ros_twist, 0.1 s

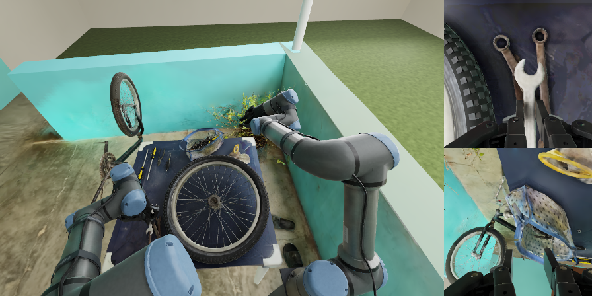R 761 -144 230, 28 67 -69, -96 18 -21, 34. L 289 322 91, -20 -9 -97, -3 100 -9, 15. Camera -88 15 969, 67 -4 -74, -7 -100 -2

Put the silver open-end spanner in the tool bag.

right_twist: {linear: {x: 0.000, y: 0.000, z: 0.000}, angular: {x: 0.00, y: 0.00, z: 0.00}}
right_gripper: {position: 0.034}
left_twist: {linear: {x: 0.250, y: 0.000, z: 0.064}, angular: {x: 0.01, y: -0.04, z: -0.41}}
left_gripper: {position: 0.000}
